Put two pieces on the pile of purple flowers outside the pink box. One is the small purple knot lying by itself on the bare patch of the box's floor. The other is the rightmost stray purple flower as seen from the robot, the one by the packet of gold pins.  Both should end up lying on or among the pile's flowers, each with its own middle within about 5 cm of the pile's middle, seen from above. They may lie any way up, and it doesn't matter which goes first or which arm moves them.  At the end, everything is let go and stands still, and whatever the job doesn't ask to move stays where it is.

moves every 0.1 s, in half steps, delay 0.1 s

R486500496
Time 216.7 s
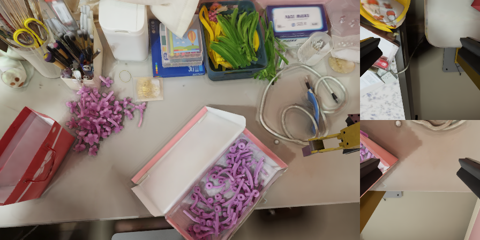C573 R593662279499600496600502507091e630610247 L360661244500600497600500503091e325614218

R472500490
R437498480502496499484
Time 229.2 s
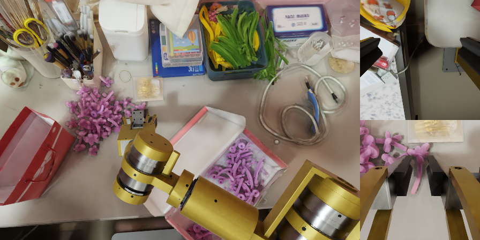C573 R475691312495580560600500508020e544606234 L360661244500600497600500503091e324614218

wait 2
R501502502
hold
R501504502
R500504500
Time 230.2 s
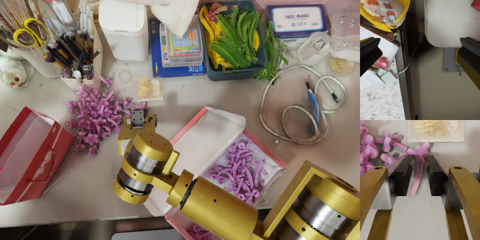C573 R475692313495580560600500508020e543606234 L360661244500600497600500503091e324614218

R502504499
R500504500
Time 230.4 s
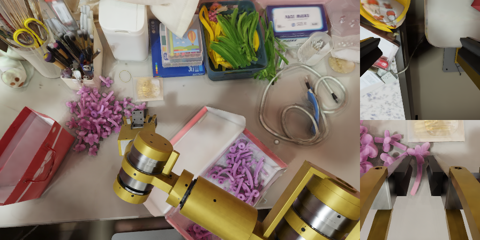C573 R475692313495580560600500508020e543606233 L360661244500600497600500503091e324614218

R501506502
R500506500
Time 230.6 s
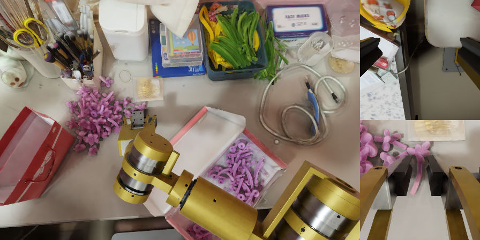C573 R475693313495580560600500509020e543606233 L360661244500600497600500503091e324614218

R500504500
R500504500
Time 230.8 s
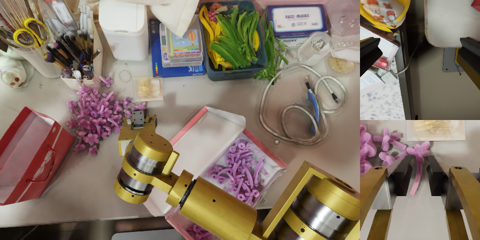C573 R475693313495580560600500509020e543606233 L360661244500600497600500503091e324614218

R500500500
hold
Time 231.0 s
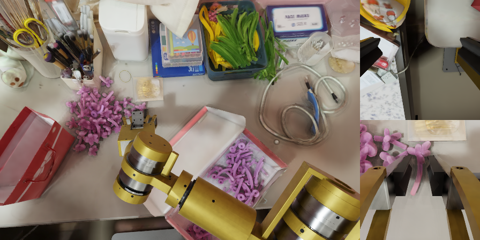C573 R475693313495580560600500509021e543606233 L360661244500600497600500503091e324614218

hold
hold
R500502500500500500486
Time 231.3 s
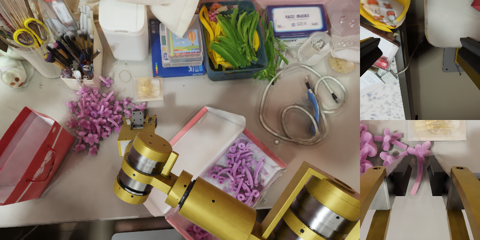C573 R475693313495580560600500509021e543606233 L360661244500600497600500503091e324614218

R500502500500500500486
R500500500500502503492
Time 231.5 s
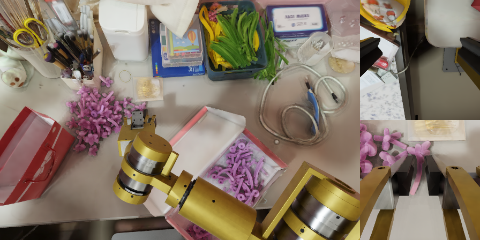C573 R474693313494580560600500509012e543606233 L360661244500600497600500503091e324614218

hold
hold
